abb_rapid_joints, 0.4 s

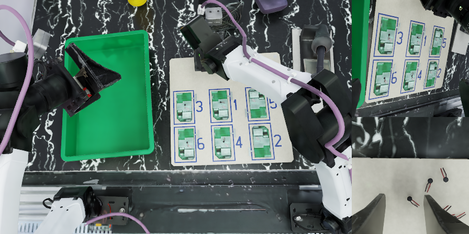R joints 40 128 97 -27 19 31, 426 3 39, 59 7 -80, 8 -100 -3, 33. L joints 4 56 60 -47 28 -36, 258 228 257, 68 -41 -61, 19 -71 68, 87. Camera 3 11 850, 29 9 -95, 4 -100 -8
T_ROB_R: MoveAbsJ [40.0,128.3,96.6,-26.9,19.3,31.0], vmax, fine, tool0;
T_ROB_R: g_MoveTo 33.2;
T_ROB_L: MoveAbsJ [4.4,56.4,60.2,-47.3,27.8,-36.0], vmax, fine, tool0;
T_ROB_L: g_MoveTo 86.9;

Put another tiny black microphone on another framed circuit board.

T_ROB_R: MoveAbsJ [40.0,128.3,96.3,-26.9,19.3,31.0], vmax, fine, tool0;
T_ROB_R: g_MoveTo 33.6;
T_ROB_L: g_MoveTo 87.5;
